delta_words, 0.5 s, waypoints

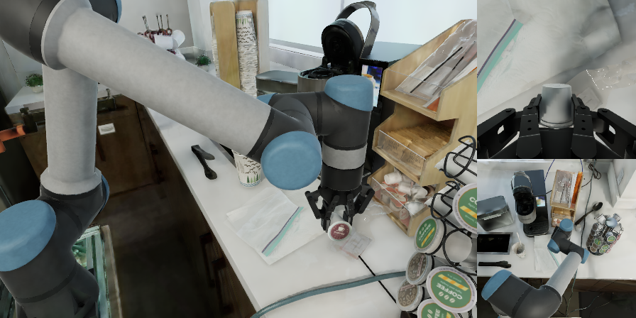R 171 439 489, 1 100 2, 100 -1 8, 33. Camera 488, -4 48 87, 100 8 0

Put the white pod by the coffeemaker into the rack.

R left 11 near 21 tipaway 1 cw 24 close 33
